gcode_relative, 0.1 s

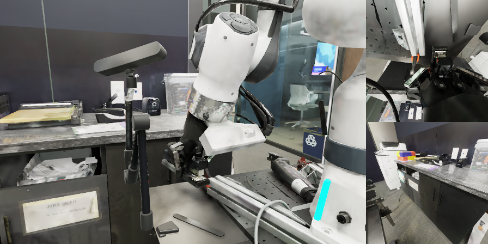R 250 216 19, 40 11 -91, -26 97 1, 36. Camera -247 384 246, 93 -30 -20, -30 -95 0

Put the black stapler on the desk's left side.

G91 G1 X-1.3 Y1.8 Z-4.6 A0.0 B0.0 C0.0 S0.0
